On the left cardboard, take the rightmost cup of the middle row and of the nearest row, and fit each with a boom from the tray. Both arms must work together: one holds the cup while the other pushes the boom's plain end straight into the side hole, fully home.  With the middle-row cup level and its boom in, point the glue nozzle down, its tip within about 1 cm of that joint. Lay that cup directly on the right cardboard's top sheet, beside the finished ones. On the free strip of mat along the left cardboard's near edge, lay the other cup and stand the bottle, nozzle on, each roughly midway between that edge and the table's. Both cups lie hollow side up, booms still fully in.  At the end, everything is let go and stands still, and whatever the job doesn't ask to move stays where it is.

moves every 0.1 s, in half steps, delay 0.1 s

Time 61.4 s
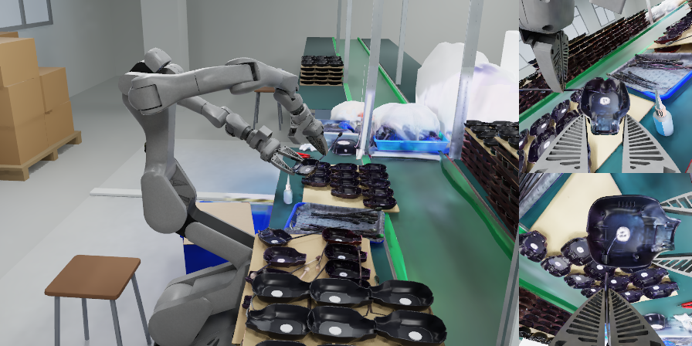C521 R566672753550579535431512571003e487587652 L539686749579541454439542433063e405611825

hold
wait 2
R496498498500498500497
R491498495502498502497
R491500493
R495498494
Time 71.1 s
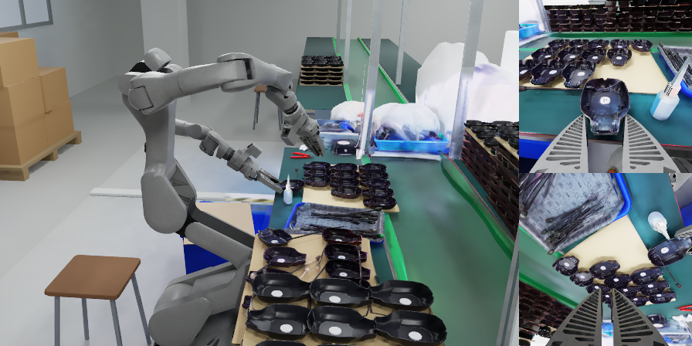C521 R557662719549579537429511570016e483578615 L521709753582557500499502400063e390640810

L495516494
L495514492
L497508492
L499504494
L499502494
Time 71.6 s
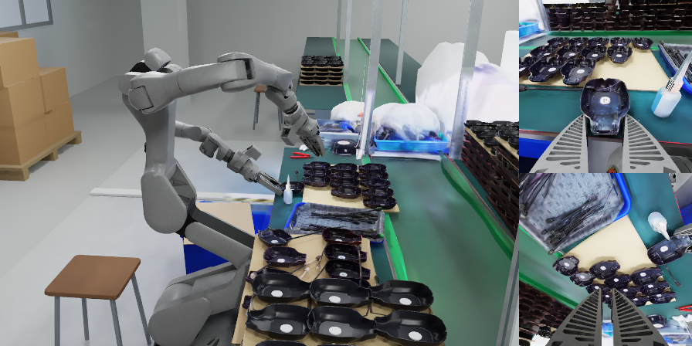C521 R557662719549579537429511570016e483578615 L521711753582557501499502400063e389641808

L499502494
L500502496
hold
hold
hold
L500502498500500500515
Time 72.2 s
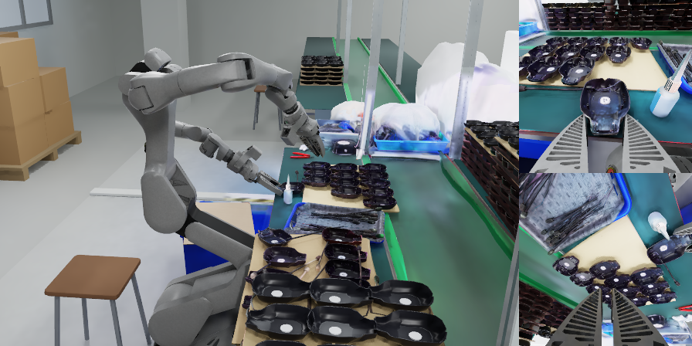C521 R557662719549579537429511570016e483578615 L521712753582557500499502400063e389641808

L500502498500500500515
L500500500500500500514
hold
hold
hold
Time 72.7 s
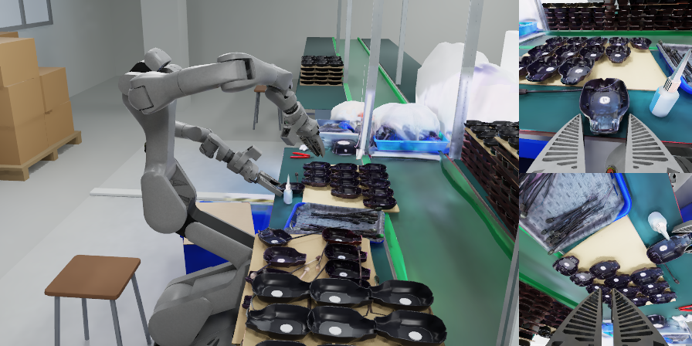C521 R557662719549579537429511570016e483578615 L521712753582557500499502400076e389641808

hold
L492478501500498496500
L484454502499498492500
L480444504501500492500
L476446504501500492500
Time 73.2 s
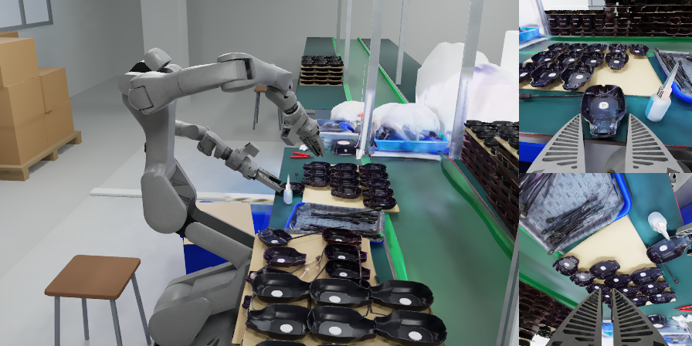C521 R557662719549579537429511570016e483578615 L520706752584554499499501400076e387639809

L484470504
L490494505
L499500506
L500498504
hold
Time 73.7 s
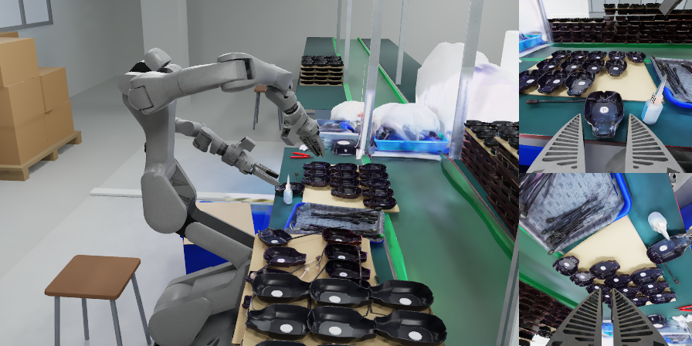C521 R557662719549579537429511570016e483578615 L517700752586552499499501400076e384635810

hold
L500500504
hold
hold
hold
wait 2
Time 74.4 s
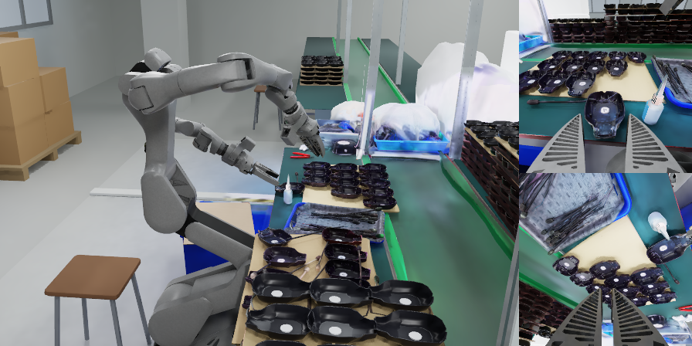C521 R557662719549579537429511570016e483578615 L518700752586552500499501400076e384635810

hold
hold
hold
hold
hold
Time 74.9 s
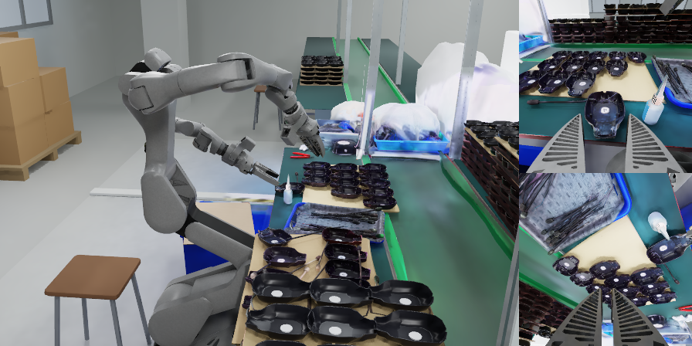C521 R557662719549579537429511570016e483578615 L518700752586552500499501400076e384635810

hold
hold
hold
hold
